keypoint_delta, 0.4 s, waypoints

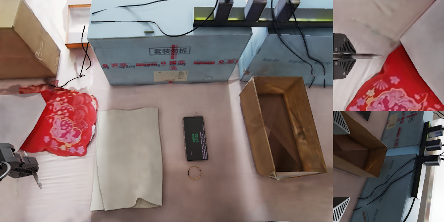R 480 486 134, -35 58 74, 91 1 42, 108. L -410 696 81, 0 100 0, 82 0 57, 10. Camera 762, 0 93 36, 100 0 0

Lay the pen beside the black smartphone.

L662494532495500493508501510
